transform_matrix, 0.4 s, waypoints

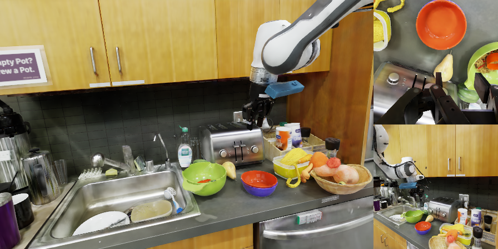R 521 74 282, 27 -4 -96, -7 100 -6, 46. Camera -19 577 450, 90 -38 -20, -40 -91 -8
matrix: -0.960 -0.073 0.271 0.521 -0.087 0.995 -0.040 0.074 -0.267 -0.062 -0.962 0.282; gripper: 0.046

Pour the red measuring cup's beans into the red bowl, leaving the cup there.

matrix: -0.957 -0.037 0.286 0.579 -0.049 0.998 -0.035 0.180 -0.285 -0.047 -0.957 0.212; gripper: 0.047
